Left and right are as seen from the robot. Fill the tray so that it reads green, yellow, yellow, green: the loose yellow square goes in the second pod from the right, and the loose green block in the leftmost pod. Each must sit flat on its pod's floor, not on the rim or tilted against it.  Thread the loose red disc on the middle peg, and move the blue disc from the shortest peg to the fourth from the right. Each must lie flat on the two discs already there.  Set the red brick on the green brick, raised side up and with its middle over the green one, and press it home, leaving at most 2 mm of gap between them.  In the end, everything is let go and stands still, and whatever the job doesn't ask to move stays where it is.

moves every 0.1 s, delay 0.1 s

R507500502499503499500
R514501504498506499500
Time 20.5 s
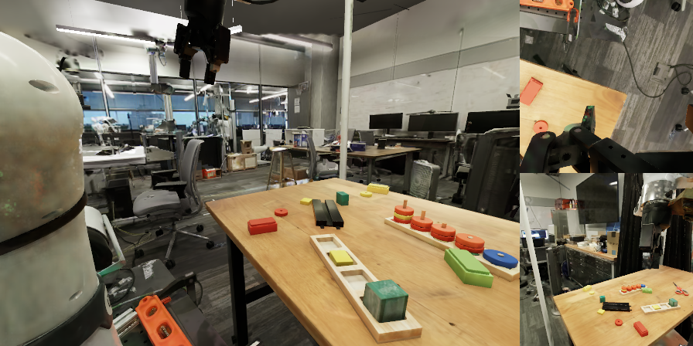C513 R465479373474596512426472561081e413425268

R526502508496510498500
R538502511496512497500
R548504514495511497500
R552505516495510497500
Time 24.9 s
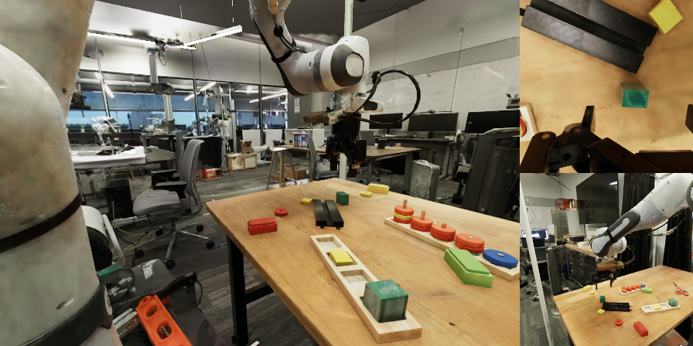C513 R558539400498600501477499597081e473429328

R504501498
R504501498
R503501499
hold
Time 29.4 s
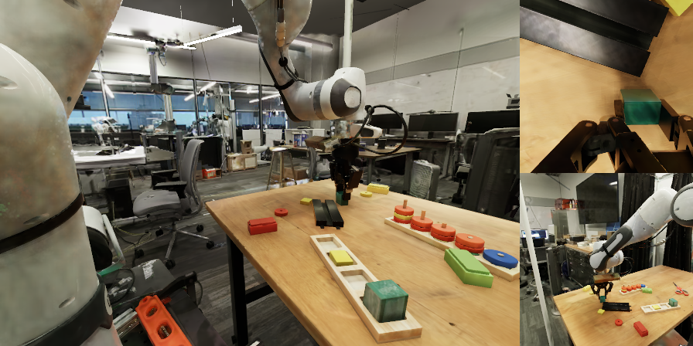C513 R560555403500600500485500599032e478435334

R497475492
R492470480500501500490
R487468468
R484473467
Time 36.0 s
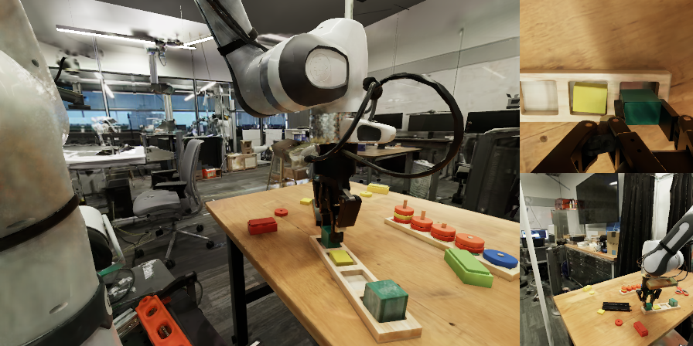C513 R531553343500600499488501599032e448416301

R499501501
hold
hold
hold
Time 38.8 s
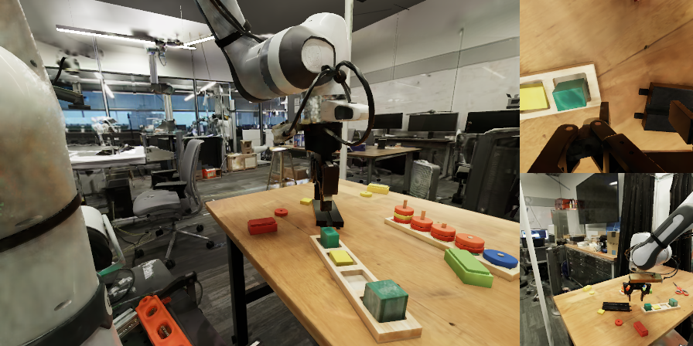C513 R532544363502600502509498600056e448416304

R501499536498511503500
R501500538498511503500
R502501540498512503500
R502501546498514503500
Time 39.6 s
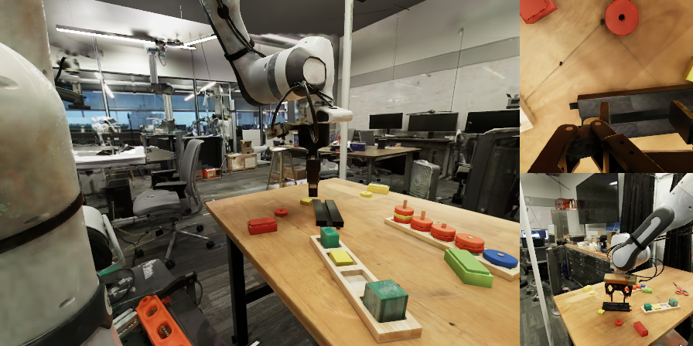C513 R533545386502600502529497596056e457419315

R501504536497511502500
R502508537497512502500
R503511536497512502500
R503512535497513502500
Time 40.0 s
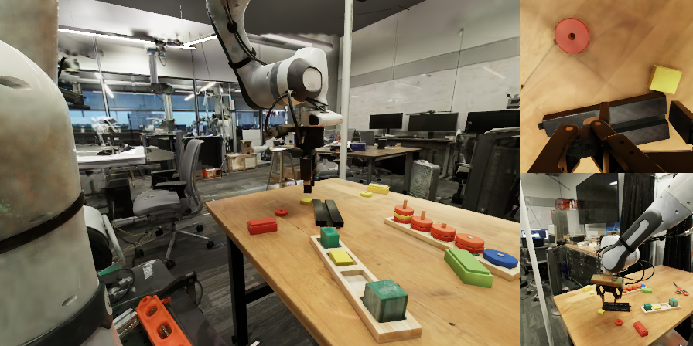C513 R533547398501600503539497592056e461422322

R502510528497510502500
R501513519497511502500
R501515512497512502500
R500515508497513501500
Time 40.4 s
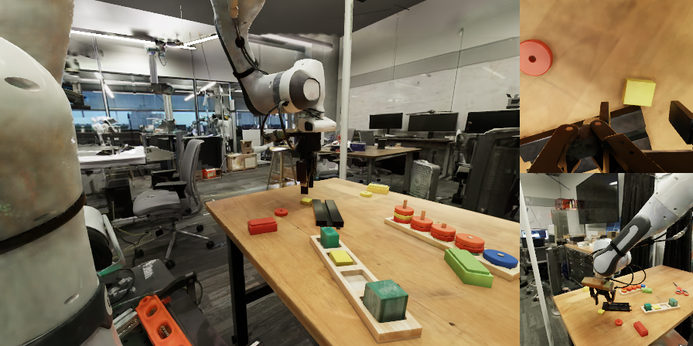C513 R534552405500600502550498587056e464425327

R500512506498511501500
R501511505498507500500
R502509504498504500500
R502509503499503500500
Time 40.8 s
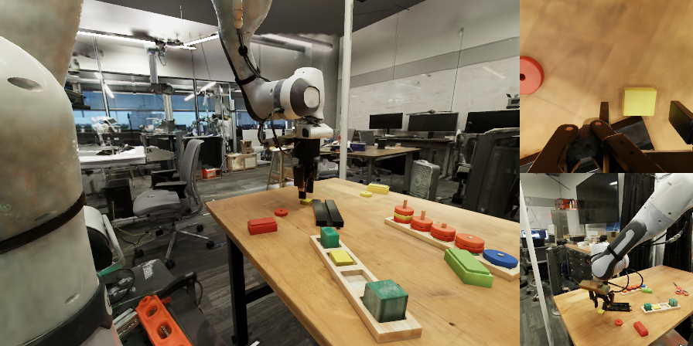C513 R533555405499600501554500584056e466427329

R502508503
R502508502
R502509502
R502507502
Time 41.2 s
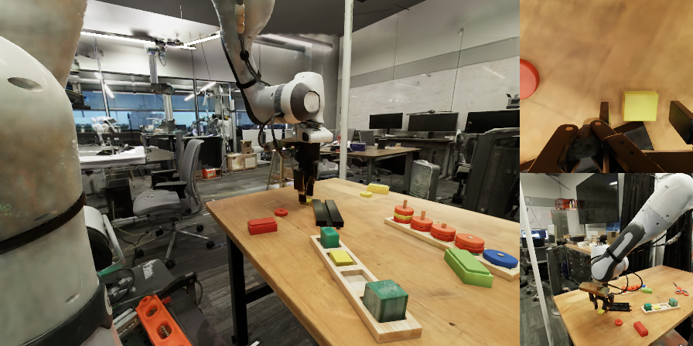C513 R533558406499600501555500584056e467428331

R502504502
R501502502
R502500502
R502499502
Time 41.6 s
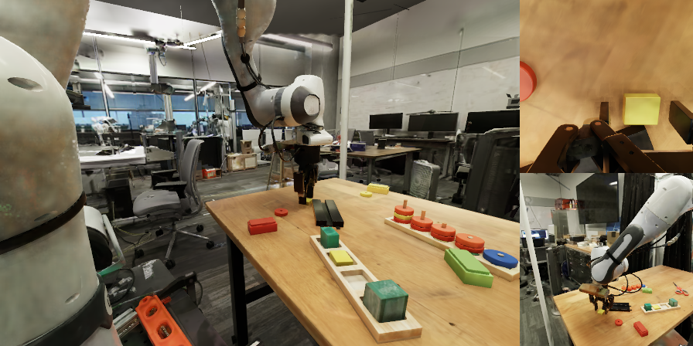C513 R533559406499600501555500584056e468428331

R501499502
R501500501
hold
hold
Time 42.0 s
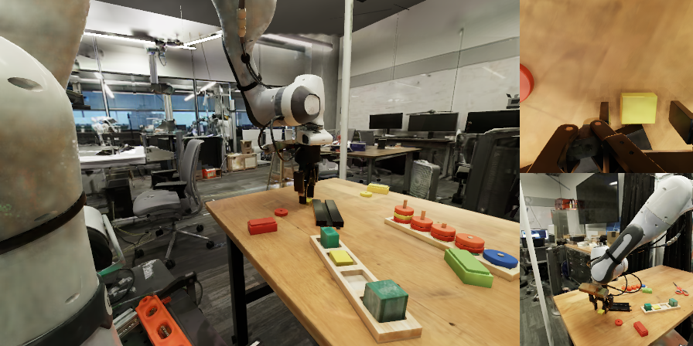C513 R534559406499600501556499583056e468428331

hold
hold
hold
hold
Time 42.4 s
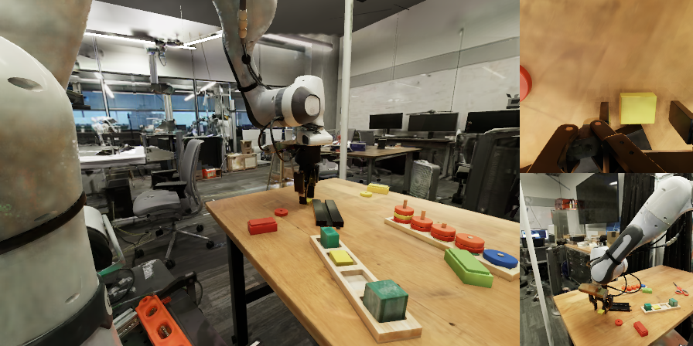C513 R534559406500600501556499583056e468428332

hold
hold
hold
hold
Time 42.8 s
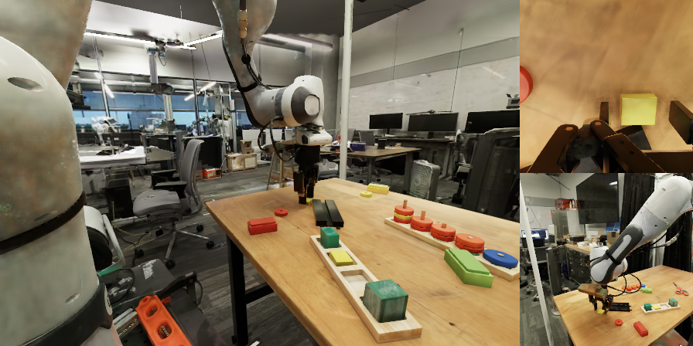C513 R534559406500600500556500583056e468428332

R500499499500500500460
R500499499500500500460
R500499499500500500460
R500499500500500500460
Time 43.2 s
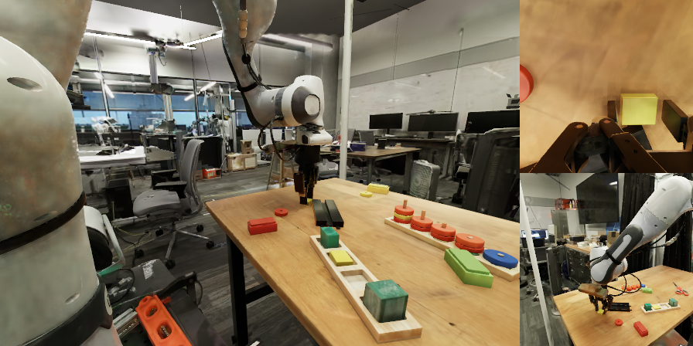C513 R534559406500600500556500583033e468428331

R500499500500500500466
R500499500500500500468
R500499500500500500468
R500500500500500500468
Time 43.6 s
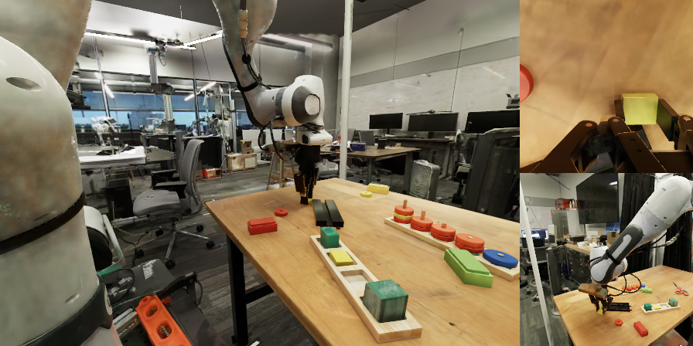C513 R534559406499600500556500583032e468428331

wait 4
R500495500
R500491500
R500483496500505500490
R499477492500510500490
R499473479500513500490
R499473467500514499490
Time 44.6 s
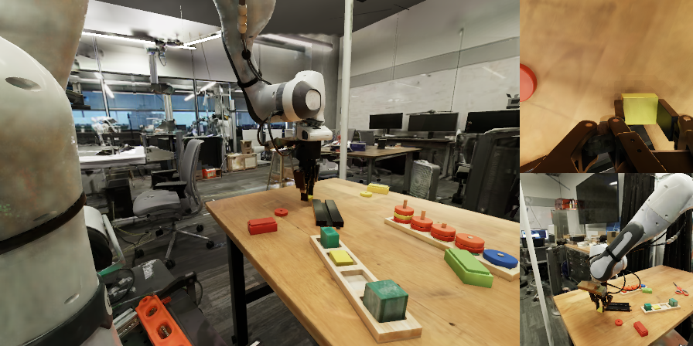C513 R535553404499600500563501577032e466426328

R498479466500511499490
R495484458500510499490
R493487454500510500490
R493488449501511500490
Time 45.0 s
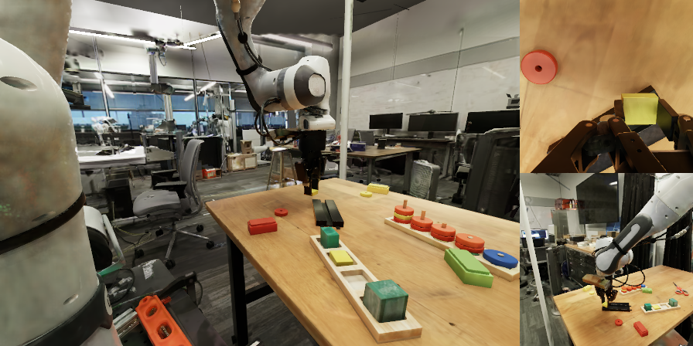C513 R535549396500600499571501571032e463423323

R493489446501511500490
R493489445501511500490
R492490447501511499490
R492491447502511499490
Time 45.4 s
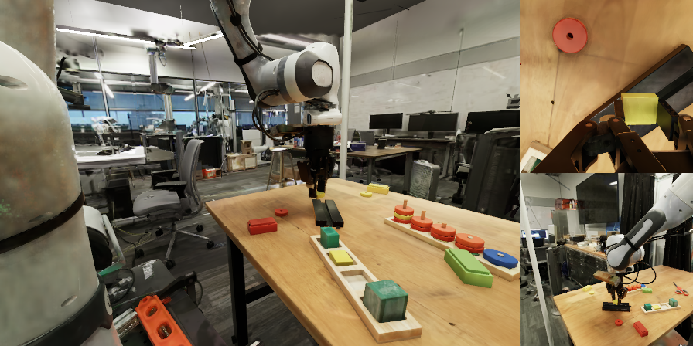C513 R536546381499600499578502562032e458420316

R492493447502511499490
R493493448502511499490
R493495448502511498490
R493496449502511498490
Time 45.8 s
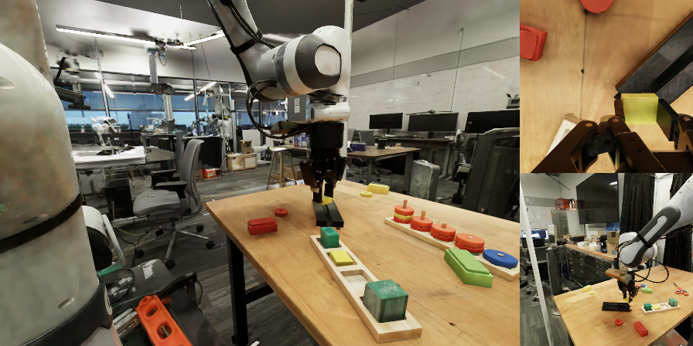C513 R535544364498600498586503552032e452417307

R493496451502511498490
R494497451503511498490
R495498451503511498490
R495499452503511498490
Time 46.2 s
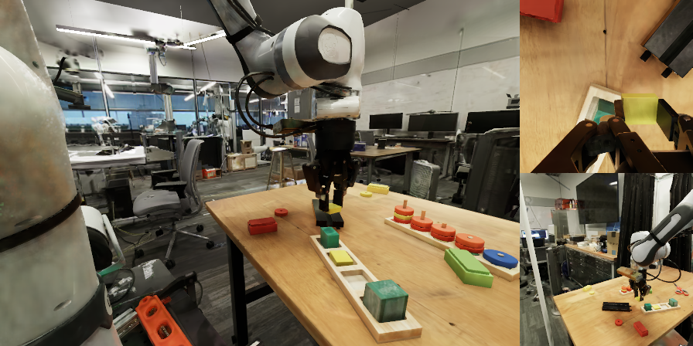C513 R535544349498600498591503541032e448416301

R496501452503511498490
R496502453503511497490
R496503454503511497490
R496505455503511497490
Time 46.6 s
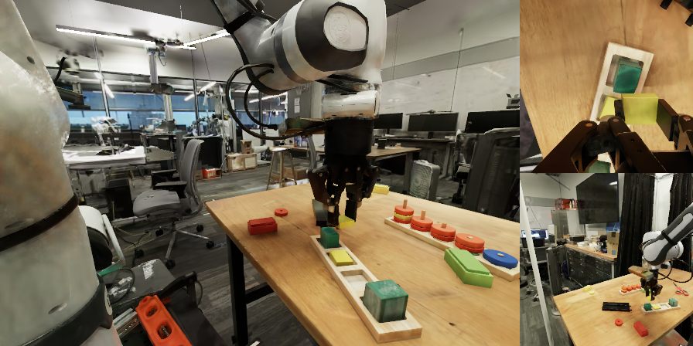C513 R534544334497600498595504531032e444415296

R496506459503511497490
R497507464503510497490
R497505476503507497490
R498507482503508497490
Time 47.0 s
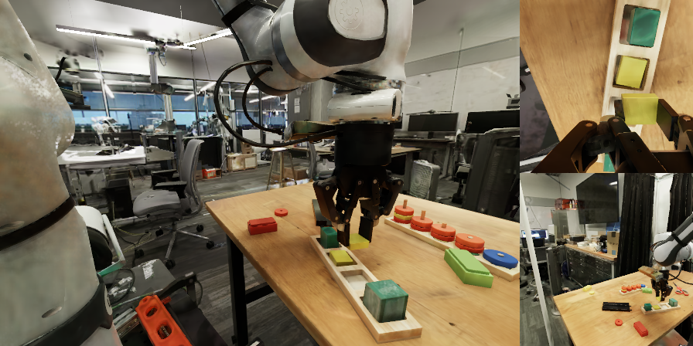C513 R534546322497600498598503521032e441415294

R498508487503508497490
R499509488503509497490
R499508490502507497490
R500509493502505497490
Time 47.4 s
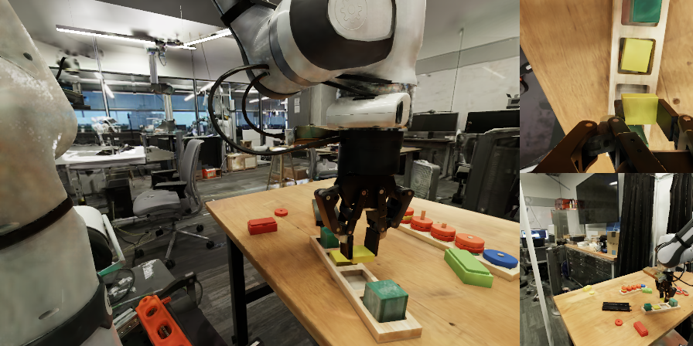C513 R533548319497600499599503514032e441415293

R501510497502503497490
R501512499502501497490
R501512499502501497490
R502513499502501498490
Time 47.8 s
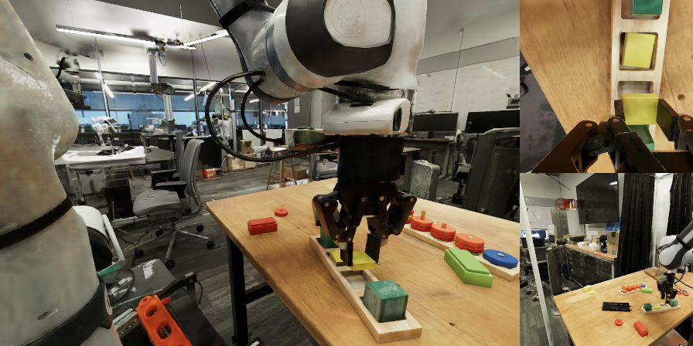C513 R533550318498600499599502512032e442415293

R502513499
R503510499502500498490
R502508500502500498490
R502505500502500498490
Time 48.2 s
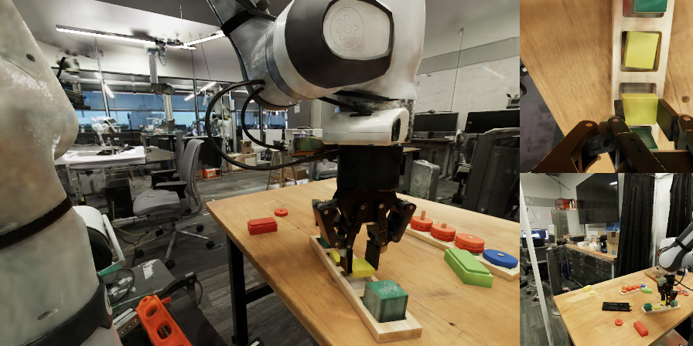C513 R533552318498600498599503512032e443415294

R502504501502500497490
R502503501502500497490
R502503501502500498490
R501503500
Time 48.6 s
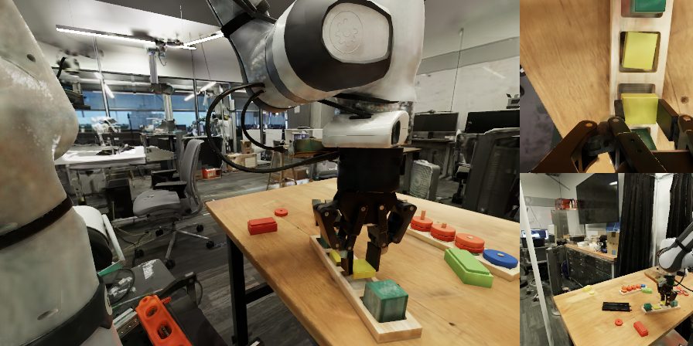C513 R533552318499600499599501512032e444415294

R500502501
R500501502
R500501503
R500500502
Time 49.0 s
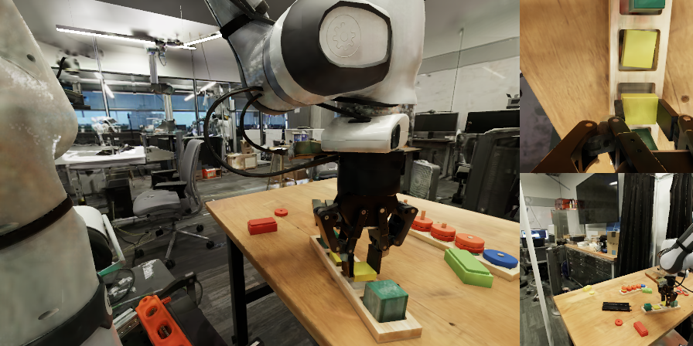C513 R533553318500600500599500511032e444415294

hold
hold
hold
hold
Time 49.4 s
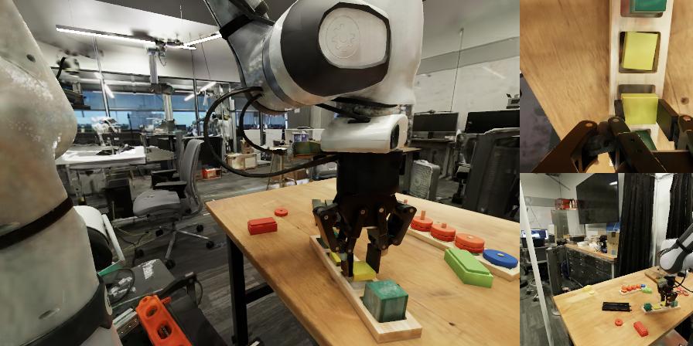C513 R533553318500600500599500512032e444415294

hold
hold
R500503501
R500506501
R500506501
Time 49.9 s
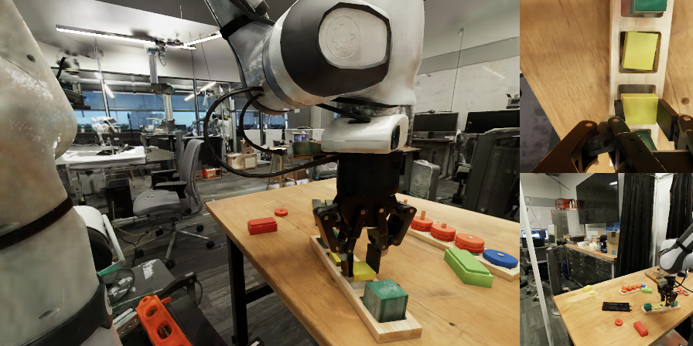C513 R533554318499600500599501512032e444415294

R500507501
R500507501
R500506501
R500505501
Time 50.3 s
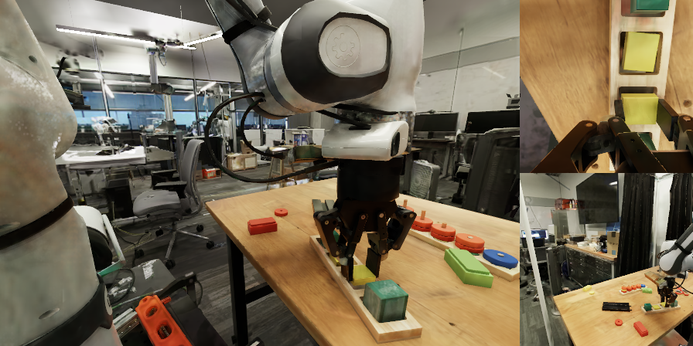C513 R534555318499600500599501512032e446416295

R500503501
R500502501
hold
hold
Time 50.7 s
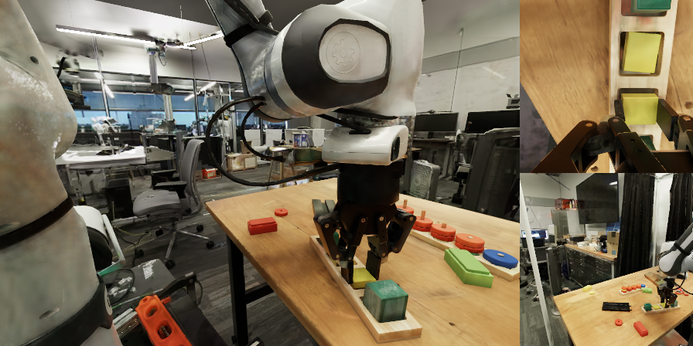C513 R534556318499600500599501512032e446416295

hold
R499500500500501499517
R499500500500501499517
R499500500500501500517
R499500500500501500511
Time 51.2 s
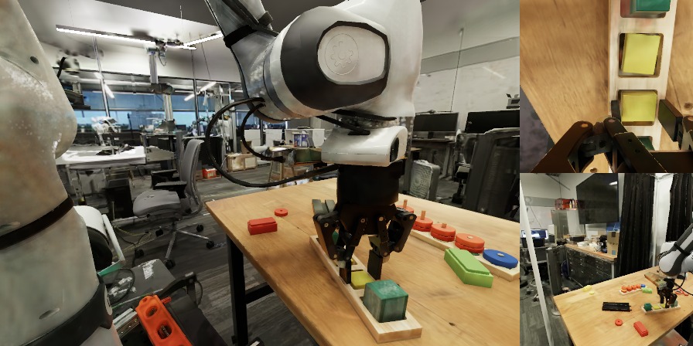C513 R534556318500600500599500512047e447416295

hold
hold
hold
hold
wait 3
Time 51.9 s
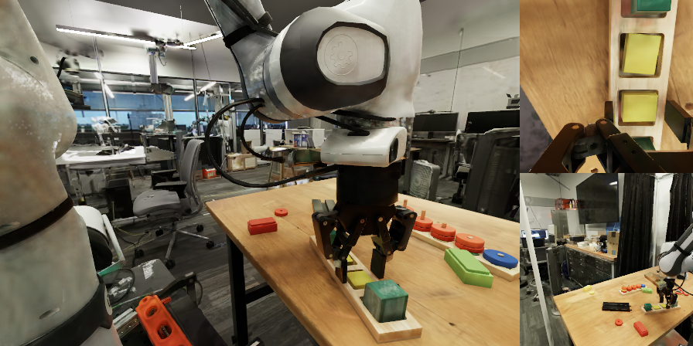C513 R534556318500600500599500511049e447416295

hold
R499493501500500500508
R499486502500500500508
R496478512500500500506
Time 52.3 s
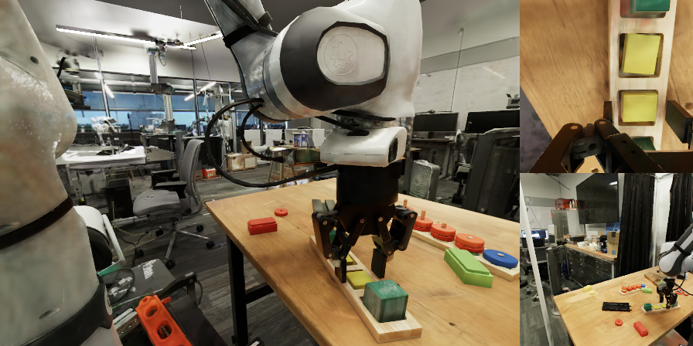C513 R534555319500600501599500511057e445415295

R492471521
R487472533
R485475541
R484479544
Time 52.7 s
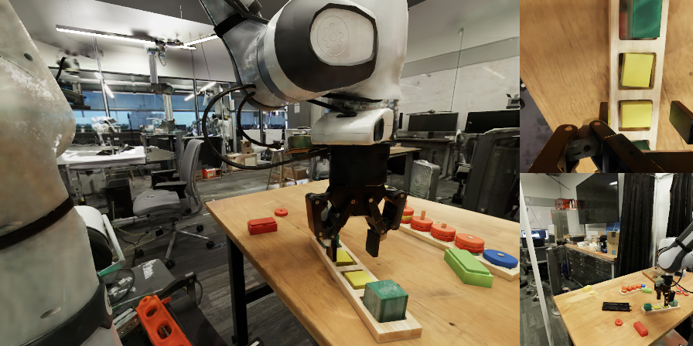C513 R531549328501600501599499511057e441415293

R484485545
R484488546
R485491545
R485493546
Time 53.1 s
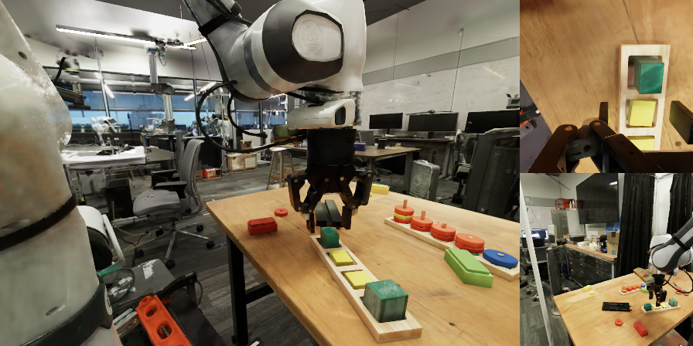C513 R526546342502600502599498511057e438415294

R486495546
R486497547
R487501547498500502500
R487503548498500502500
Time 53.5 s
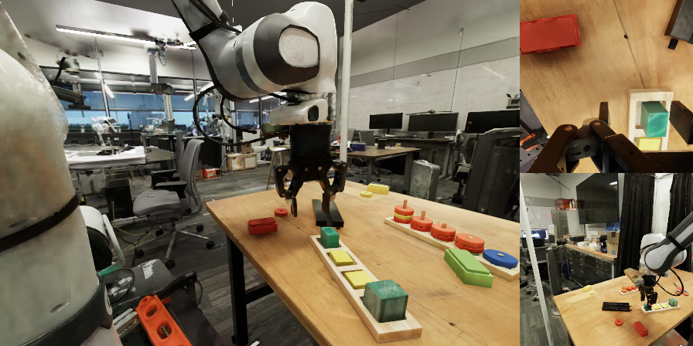C513 R522545353502600502599498511057e439415296

R488505549498500503500
R488507550498499503500
R489508551498499502500
R489509551498500502500
